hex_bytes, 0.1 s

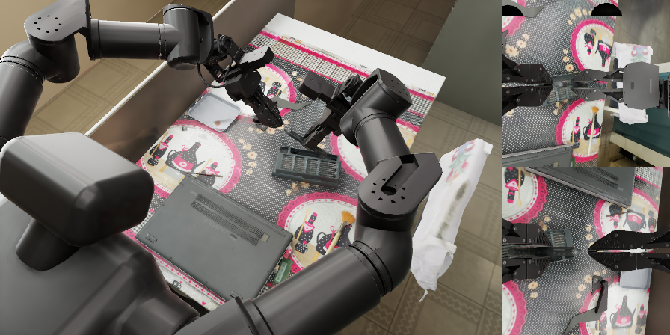R 154 801 584, -36 92 15, 39 0 92, 17. L 66 766 620, 60 76 -25, -39 0 -92, 3. Camera 933, 0 85 53, 100 0 0

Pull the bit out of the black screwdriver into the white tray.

800800800800800800FFF7E97FA7D8800800800FFF
